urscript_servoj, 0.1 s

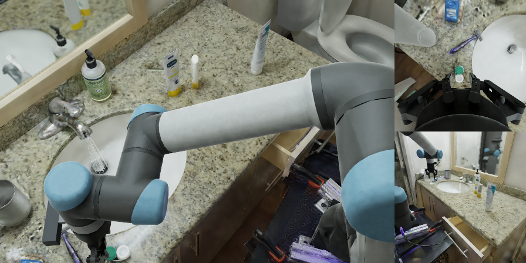R joints -154 -70 99 -118 -90 -11, 469 381 80, 0 0 -100, 60 -80 0, 46. Camera 144 503 921, 31 -48 -82, -84 -54 0
servoj([-2.6833, -1.2234, 1.7192, -2.0629, -1.5710, -0.1854])
rq_move(116)

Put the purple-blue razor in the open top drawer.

servoj([-2.6811, -1.1700, 1.6396, -2.0368, -1.5699, 0.1033])
